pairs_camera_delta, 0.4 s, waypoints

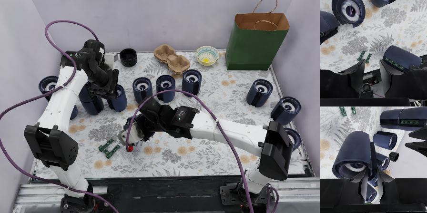R -71 46 859, -64 10 76, -46 -84 -28, 18. L -186 -40 891, 25 23 94, 96 8 -28, 34. Camera 952, -3 -54 -84

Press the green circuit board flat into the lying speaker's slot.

R: position x=+16 y=+27 z=+16 rotation rx=-7.9 ry=+13.3 rz=-21.6 grip=-18 | L: position x=+0 y=+0 z=+5 rotation rx=-0.4 ry=-0.2 rz=+0.1 grip=+1
